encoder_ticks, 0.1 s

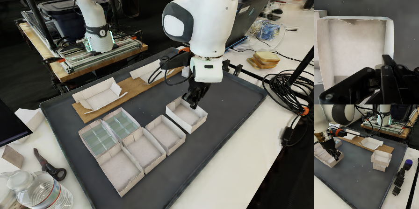R joints -6 45 6 -84 -5 131 3, 722 -5 68, -1 2 -100, 0 100 2, 2. Camera 919 -362 469, -52 47 -72, 66 75 1
1983,2561,2119,1093,1988,3533,2077,2

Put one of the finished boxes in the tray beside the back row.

1983,2562,2118,1093,1989,3534,2079,32
